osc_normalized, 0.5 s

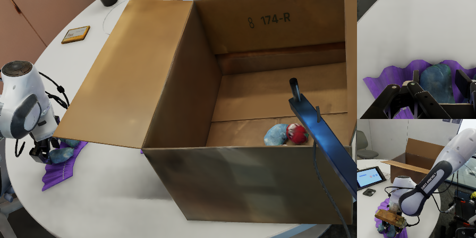R 567 398 27, -4 34 -94, 100 8 -1, 55. Camera -4 -561 871, 56 48 -67, 31 -88 -36

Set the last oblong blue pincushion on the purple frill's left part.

[0.036, -0.195, 0.697, -0.019, -0.023, 0.110, -0.23]
